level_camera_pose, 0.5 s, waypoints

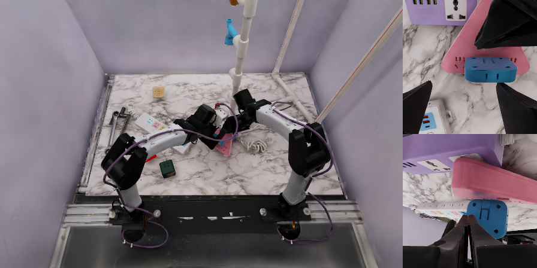R 104 862 510, -34 92 18, 32 29 -90, 0. L 37 861 487, 47 75 47, 68 3 -73, 87. Camera 952, 0 87 50, 100 0 0
R526715378466592518532529410000 L509715372547575547568503427087

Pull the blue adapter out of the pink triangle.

R526716377466592517533529410000 L514716374553573543563500422087
